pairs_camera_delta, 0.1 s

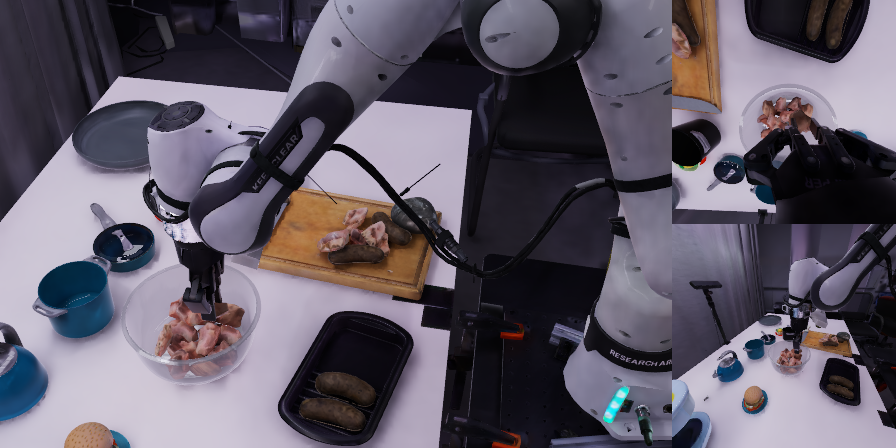R -190 125 1120, 1 75 66, -12 66 -74, 30. Camera 970, 0 -75 -66

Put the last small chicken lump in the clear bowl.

position x=-16 y=+42 z=+15 rotation rx=-0.1 ry=-3.8 rz=-2.7 grip=-30
